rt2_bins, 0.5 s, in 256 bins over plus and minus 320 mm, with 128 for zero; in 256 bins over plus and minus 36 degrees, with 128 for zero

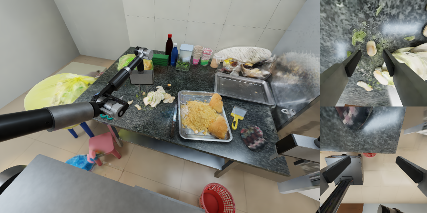R 463 -424 103, 3 -2 -100, 2 -100 2, 82. L 770 329 31, 1 0 -100, 26 -97 0, 38. Base. Head 16 50. Camera 141 20 658, 63 19 -75, 28 -96 0

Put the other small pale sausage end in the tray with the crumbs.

0 128 128 128 128 128 128 0 130 128 121 127 126 128 139 128 128 128 128 128
